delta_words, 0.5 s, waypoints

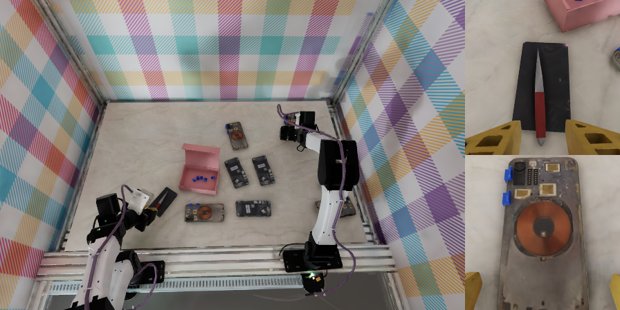R 308 936 686, 2 76 65, 100 0 -3, 92. L -282 902 313, 34 72 61, 87 -1 -48, 31. Camera 965, 2 86 52, 100 -2 0

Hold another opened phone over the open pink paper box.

R left 2 down 13 away 12 tipaway 3 open 1 L right 0 tipaway 0 open 1
